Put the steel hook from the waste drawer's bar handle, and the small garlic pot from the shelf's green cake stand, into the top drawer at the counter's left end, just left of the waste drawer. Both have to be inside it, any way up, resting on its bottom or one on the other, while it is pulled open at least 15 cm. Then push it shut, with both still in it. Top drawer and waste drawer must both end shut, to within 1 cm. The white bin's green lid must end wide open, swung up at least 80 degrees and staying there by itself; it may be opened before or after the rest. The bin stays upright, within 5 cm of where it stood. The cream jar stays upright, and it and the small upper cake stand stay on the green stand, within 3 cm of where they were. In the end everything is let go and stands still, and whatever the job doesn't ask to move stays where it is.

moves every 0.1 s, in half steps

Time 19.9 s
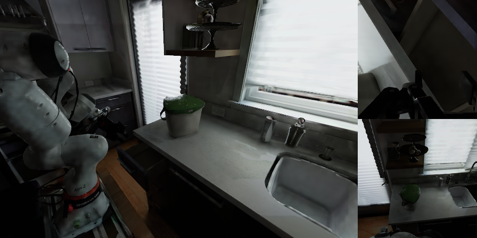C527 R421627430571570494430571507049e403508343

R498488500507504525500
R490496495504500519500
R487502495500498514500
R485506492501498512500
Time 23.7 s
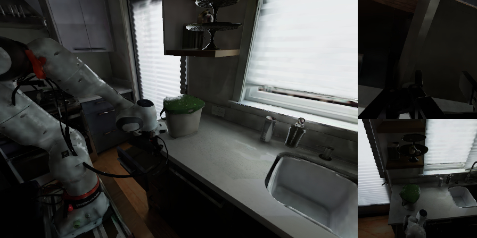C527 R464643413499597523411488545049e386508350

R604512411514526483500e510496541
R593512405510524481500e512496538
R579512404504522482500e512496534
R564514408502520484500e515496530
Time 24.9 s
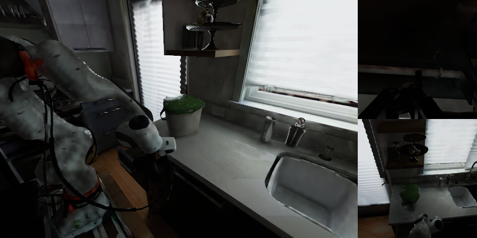C527 R487643384524593527424501565049e387508356

R497512510
R495512510
R497510510
R499508506
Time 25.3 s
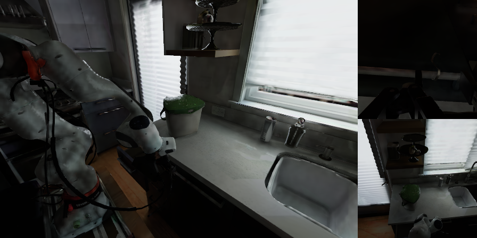C527 R486644385523594526423501564049e387508357

R502504504
R504500502
R506496503
R506496503
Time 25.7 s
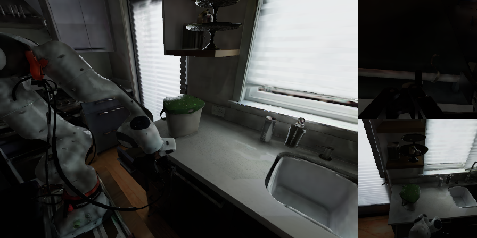C527 R486645385522594526423501564049e388508357

R504496502
hold
hold
hold
hold
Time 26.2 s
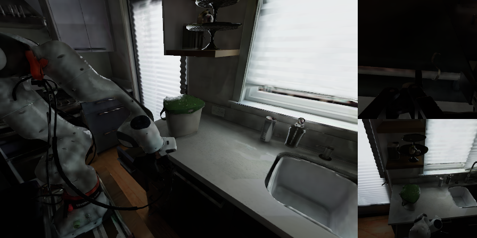C527 R487645385523594526423501564049e389508357

R503524508502500500480
R508548519502500500480
R511574527502498500483
R517594532500498500493
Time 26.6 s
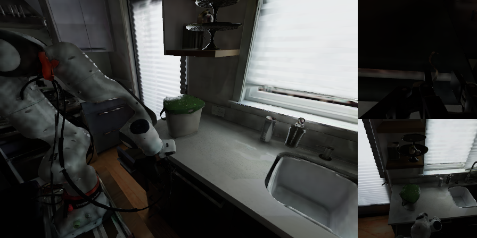C527 R487649388524593529423499564029e396507358

R518580522
R524586519494498501500
R526582519494498499500
R525568515
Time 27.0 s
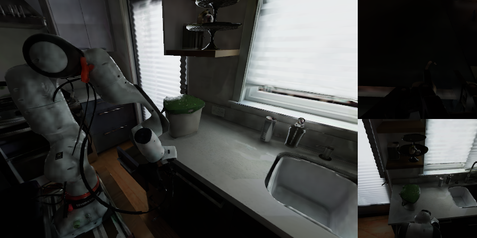C527 R487660392523592530424498564030e414509365

R525562513
R525556509496498498500
R521542506
R521536506
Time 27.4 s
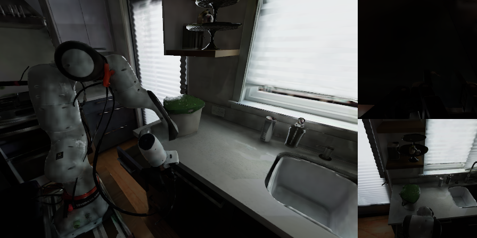C527 R489668394523593530424499564030e425513371

R519530508
R517524510
R513518507
R513516507
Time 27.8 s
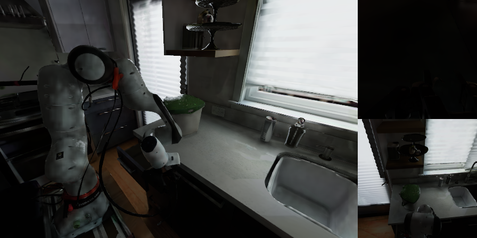C527 R491672395523593529423499564030e430515373

R511514507
R513514507
R511514507
R510510505
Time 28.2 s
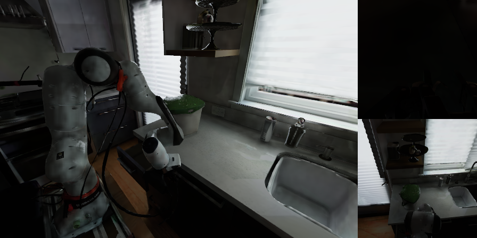C527 R492675396523593528424500564030e433517375

R508504505
R508500505
R508496505
R506494503
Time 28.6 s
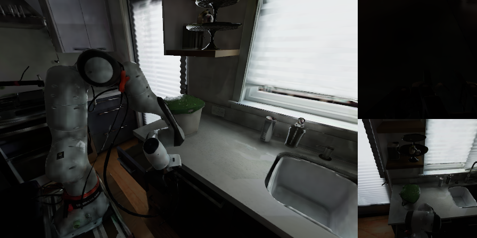C527 R492676396523593528423500564030e434518376

R506494503
R504496502
R502496502
R500496502
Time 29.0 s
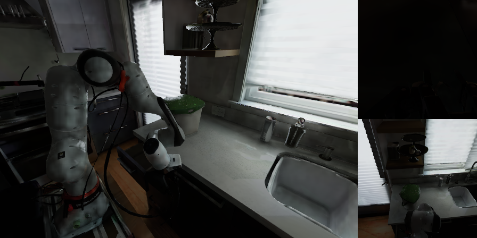C527 R493675396524593529423500564030e434517376

R500496502
R500496500
hold
hold
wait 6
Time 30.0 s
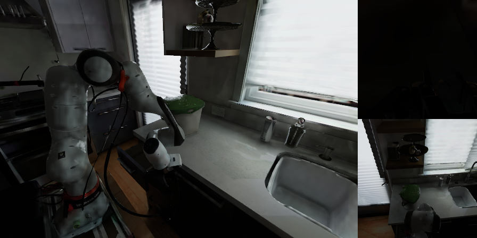C527 R493675396524593529423500564030e434517376

hold
hold
R496500498
R496500498500500500470
R496500498500500500470
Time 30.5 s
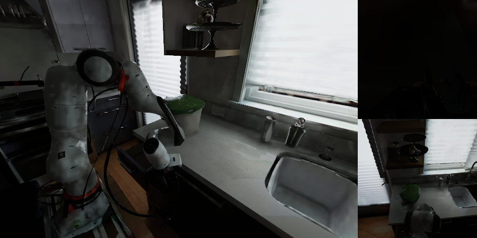C527 R493675396524593529423500564023e434517376

R496500500500500500473
R498500500500500500482
R500500500500500500492
R500500500500500500495
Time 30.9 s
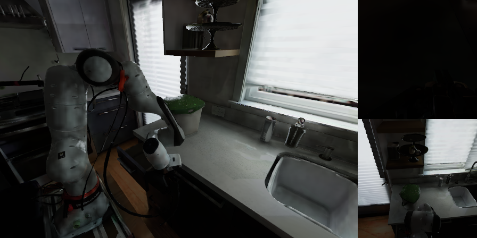C527 R493675396524593529423500564005e433517376

R500500500500500500495
R500500500500500500495
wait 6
R496488496
R491476491
R487464487
R484456484
